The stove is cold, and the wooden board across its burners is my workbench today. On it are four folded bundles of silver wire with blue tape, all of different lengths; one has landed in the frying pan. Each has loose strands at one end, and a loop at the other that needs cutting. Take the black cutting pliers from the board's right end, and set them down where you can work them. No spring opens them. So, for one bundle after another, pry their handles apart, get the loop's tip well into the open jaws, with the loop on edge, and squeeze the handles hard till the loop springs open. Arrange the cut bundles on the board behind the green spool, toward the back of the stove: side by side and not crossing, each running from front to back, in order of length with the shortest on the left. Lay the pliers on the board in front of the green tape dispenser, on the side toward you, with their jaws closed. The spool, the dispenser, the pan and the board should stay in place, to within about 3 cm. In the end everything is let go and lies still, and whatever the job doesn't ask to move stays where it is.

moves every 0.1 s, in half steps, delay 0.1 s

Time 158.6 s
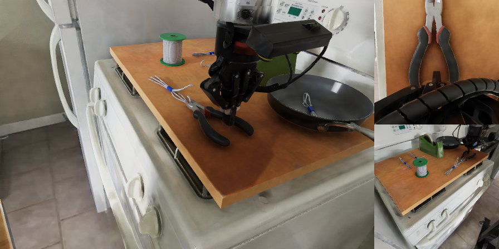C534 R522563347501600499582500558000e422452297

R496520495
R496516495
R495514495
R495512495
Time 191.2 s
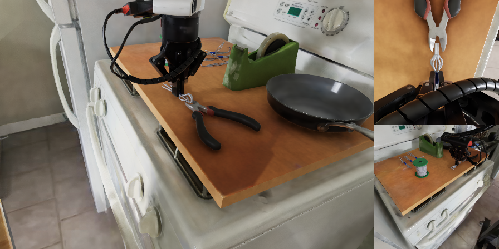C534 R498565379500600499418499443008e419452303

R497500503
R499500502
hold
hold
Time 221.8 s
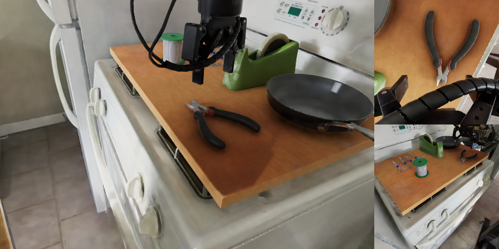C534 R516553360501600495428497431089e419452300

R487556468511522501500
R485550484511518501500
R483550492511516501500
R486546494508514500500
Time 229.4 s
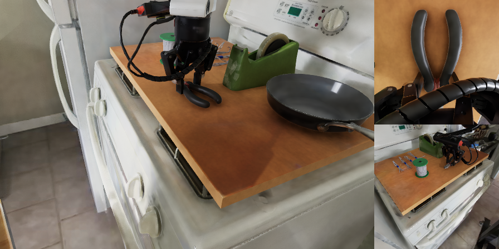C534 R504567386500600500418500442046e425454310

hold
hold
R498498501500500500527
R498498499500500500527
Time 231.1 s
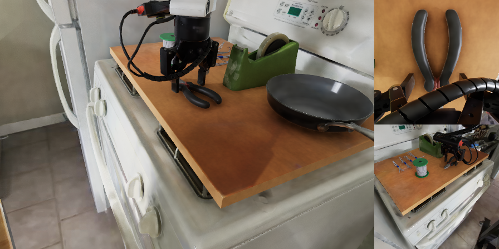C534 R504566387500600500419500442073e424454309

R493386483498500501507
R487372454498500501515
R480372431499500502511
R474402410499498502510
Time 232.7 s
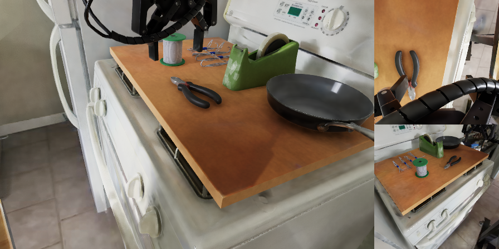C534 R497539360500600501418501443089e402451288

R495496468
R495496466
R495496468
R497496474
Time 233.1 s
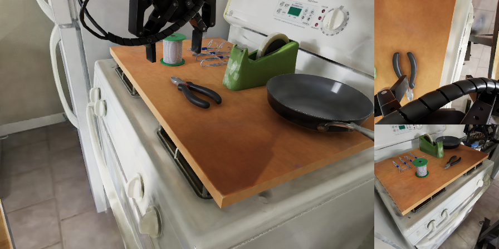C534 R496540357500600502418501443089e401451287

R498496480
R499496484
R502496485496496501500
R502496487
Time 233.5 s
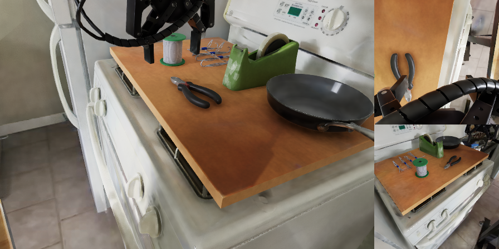C534 R496539356500600501418501443089e400451286

R502496491
R501496498
hold
R501498504
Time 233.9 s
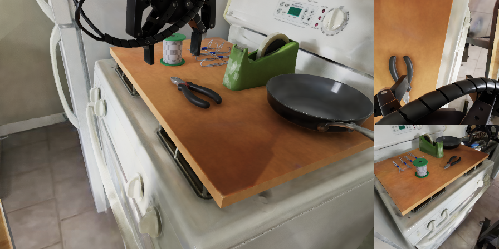C534 R496539355500600500419500442089e399451286

hold
hold
hold
hold
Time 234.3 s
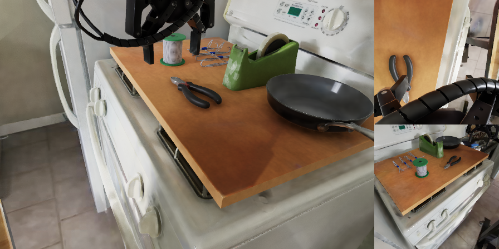C534 R496539355500600500419500442089e399451286

hold
hold
hold
hold
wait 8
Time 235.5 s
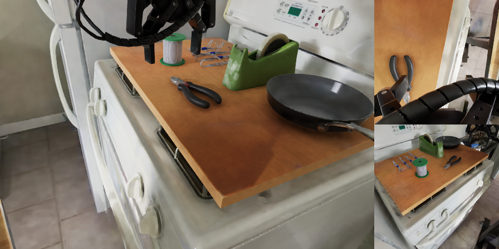C534 R496539355500600500419500442089e399451287

hold
hold
hold
hold
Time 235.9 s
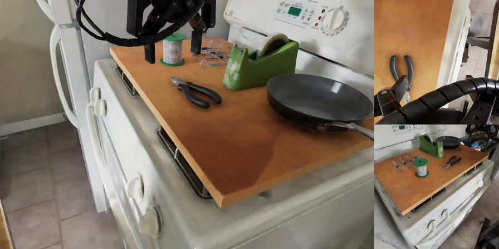C534 R496539355500600500419500442089e400451287

done
